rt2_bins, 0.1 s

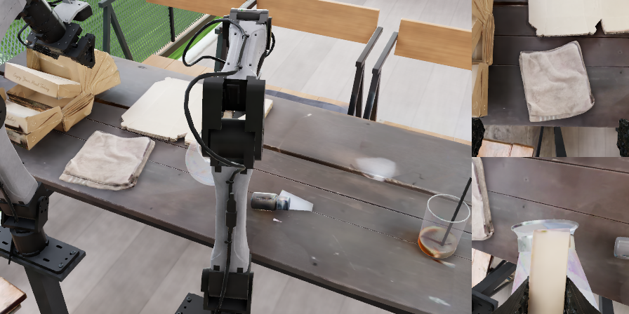R 341 -64 222, 10 33 -94, 17 -94 -31, 22. L 280 278 312, 48 1 -88, 0 -100 -1, 94. Camera -534 -495 877, 71 33 -62, 43 -90 0

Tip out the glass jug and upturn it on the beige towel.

0 129 137 125 134 137 119 255 128 128 128 128 128 128 0
